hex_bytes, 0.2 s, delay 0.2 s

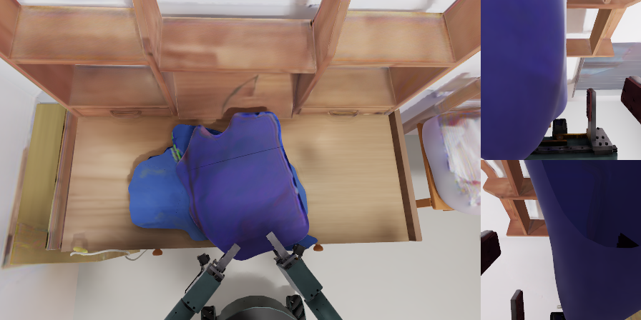R 96 712 -18, -60 1 80, 0 100 -1, 77. L 8 710 -43, 64 -1 77, 0 -100 -1, 78. Base. Camera 788, 3 97 24, 100 -3 0

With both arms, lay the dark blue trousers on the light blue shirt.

86F7CB6377EE81B8061B683B87369C7FC8058061D3800800800
